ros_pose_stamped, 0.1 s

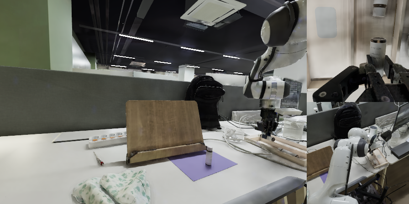R 435 -588 66, -3 0 -100, 17 99 -1, 23. Camera 51 311 305, 92 -39 -10, -38 -92 5
pose: {position: {x: 0.4355, y: -0.5878, z: 0.0657}, orientation: {x: -0.086, y: -0.996, z: 0.002, w: 0.016}}
gripper: {position: 0.0226}

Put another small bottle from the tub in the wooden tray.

pose: {position: {x: 0.4443, y: -0.5920, z: 0.0501}, orientation: {x: -0.088, y: -0.996, z: 0.009, w: 0.007}}
gripper: {position: 0.0000}
